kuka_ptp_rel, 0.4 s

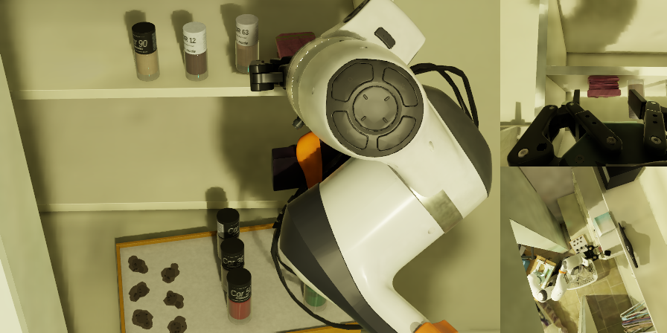R joints 4 63 106 -73 -103 122 39, 685 -492 1032, 71 -55 -44, 62 79 1, 67. Camera 169 65 1504, 57 -52 -63, -68 -74 -1

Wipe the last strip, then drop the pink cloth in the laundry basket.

PTP_REL {A1 1.27, A2 0.47, A3 -0.53, A4 1.65, A5 -0.33, A6 0.86, A7 -0.90}
GRIP(66.8)
